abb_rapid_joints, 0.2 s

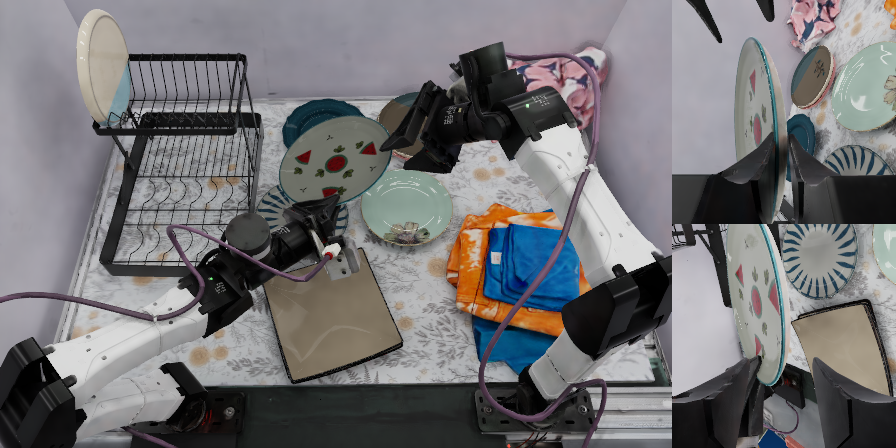R joints 21 94 103 -56 -24 50, 339 -68 316, 43 60 -67, -12 -70 -71, 50. L joints -46 61 35 21 7 57, 273 35 270, 61 -79 -7, -47 -28 -84, 9. Camera -185 18 964, 52 2 -86, 0 -100 -2
T_ROB_R: MoveAbsJ [21.3,93.9,102.6,-55.8,-24.3,49.6], vmax, fine, tool0;
T_ROB_R: g_MoveTo 50.0;
T_ROB_L: MoveAbsJ [-46.3,61.2,35.4,21.2,6.9,57.2], vmax, fine, tool0;
T_ROB_L: g_MoveTo 8.7;

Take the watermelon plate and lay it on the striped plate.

T_ROB_R: MoveAbsJ [22.2,95.6,100.6,-51.6,-23.5,50.6], vmax, fine, tool0;
T_ROB_R: g_MoveTo 49.6;
T_ROB_L: g_MoveTo 0.0;
